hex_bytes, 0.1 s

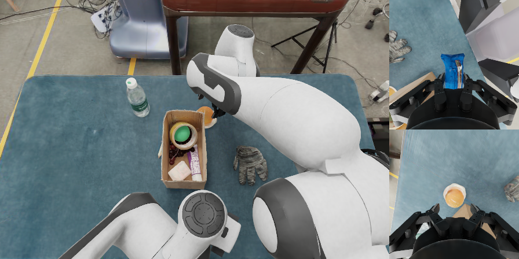R 47 769 427, -21 97 -13, 52 0 -85, 85. L 9 727 33, -2 100 1, -48 0 -88, 47. Camera 855, 0 92 40, 100 0 0

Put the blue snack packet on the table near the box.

80080080080080080000385F7D383580180080C737
